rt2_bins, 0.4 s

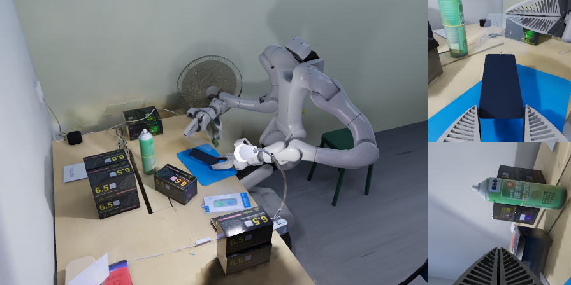R 494 -111 158, 75 66 0, 10 -10 -99, 0. L 382 34 53, 61 -64 -47, -71 -70 3, 62. Camera 841 1251 1062, -28 -78 -56, -94 34 0

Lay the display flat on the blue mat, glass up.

0 128 128 128 128 128 128 255 117 109 123 140 152 202 146
